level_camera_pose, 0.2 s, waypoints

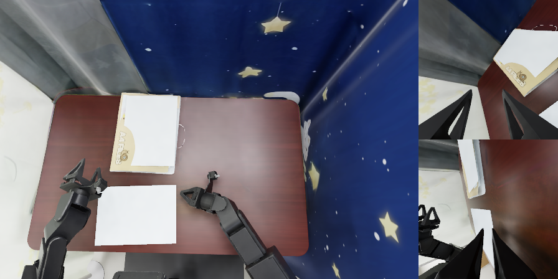R -88 1047 93, -84 47 28, 44 88 -16, 15. L -369 878 162, 5 38 93, 55 76 -34, 55. Camera 1078, 0 96 27, 100 0 0
R478762273416547528544588484015 L408720290505538593555576466055

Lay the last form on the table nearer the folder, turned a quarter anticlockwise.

R479750275419544540539590480016 L408720291506538593555576466056
